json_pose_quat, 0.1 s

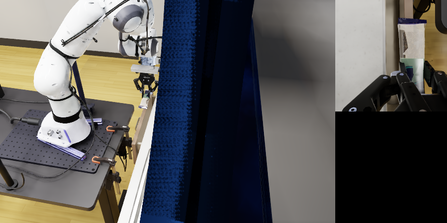R 243 346 221, 1 -38 -93, -100 -2 0, 30. Camera 572 -828 1223, -13 73 -68, 98 18 0
{"arm": {"position": [0.243, 0.346, 0.221], "rotation": [0.135, 0.700, -0.687, 0.137], "gripper": 0.030}}

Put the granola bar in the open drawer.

{"arm": {"position": [0.246, 0.349, 0.221], "rotation": [0.136, 0.700, -0.688, 0.138], "gripper": 0.000}}
